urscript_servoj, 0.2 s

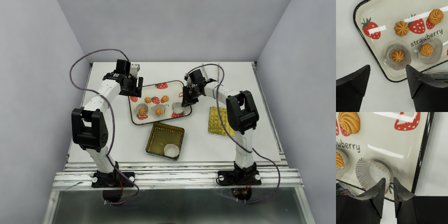R joints 23 123 90 -31 -17 17, 412 -58 38, 26 44 -86, 24 -89 -39, 14. L joints -10 101 84 -42 4 -1, 412 218 141, 49 -17 -86, -20 -98 8, 62. Camera -169 45 952, 50 -1 -86, -1 -100 0
servoj([0.4046, 2.1469, 1.5694, -0.5330, -0.3038, 0.3001]) # right
rq_move(211) # right
servoj([-0.1783, 1.7668, 1.4723, -0.7334, 0.0681, -0.0128]) # left
rq_move(66) # left

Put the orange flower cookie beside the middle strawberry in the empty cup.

servoj([0.3950, 2.0903, 1.5950, -0.5849, -0.3059, 0.2897]) # right
rq_move(210) # right
servoj([-0.2502, 1.9234, 1.6262, -0.7761, 0.0148, -0.0158]) # left
rq_move(64) # left
